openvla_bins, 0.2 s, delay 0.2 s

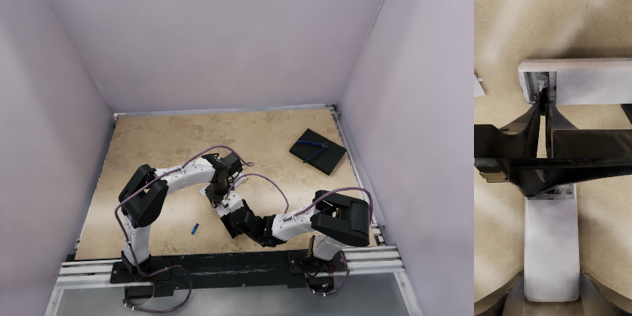R -15 235 961, -53 -15 84, 74 -56 37, 54. L -86 178 982, 4 54 84, 66 62 -43, 9. Camera 945, -2 -56 -83

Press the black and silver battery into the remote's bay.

128 128 128 128 129 129 37 128 128 128 128 128 128 0
